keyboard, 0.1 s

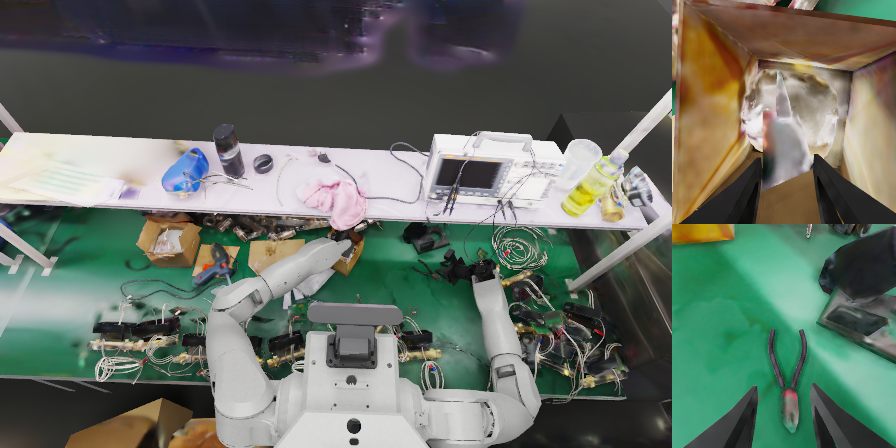R 469 1397 697, -56 67 49, 65 -1 76, 40. L 52 1365 770, 1 92 40, 90 16 -40, 38. Camera 1502, 2 84 54, 100 -3 0

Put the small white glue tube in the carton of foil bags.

L> f8 s1 k2 j1 x38
